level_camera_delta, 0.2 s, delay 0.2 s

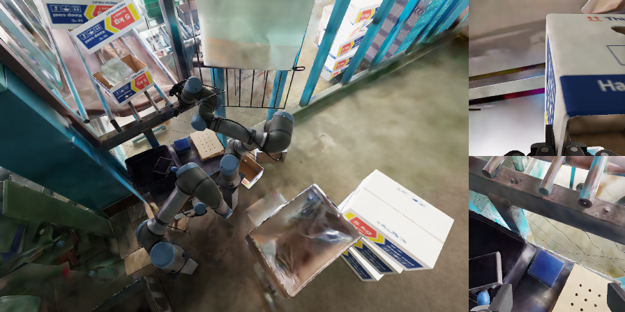R -316 1025 890, -42 87 26, 54 1 84, 88. L -295 1664 567, -25 84 48, -92 -6 -38, 7. Camera 2070, 0 87 49, 100 0 0

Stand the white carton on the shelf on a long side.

R500500500500500500501 L496503499500491500499
